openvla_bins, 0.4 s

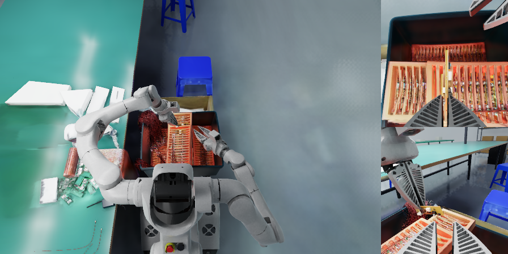R 41 17 1322, -57 -48 67, 80 -51 32, 24. L -92 -20 1378, 35 44 83, 0 88 -47, 6. Camera 1203, 2 -48 -88

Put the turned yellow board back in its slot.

135 133 84 151 67 83 55 136 141 92 129 177 101 0
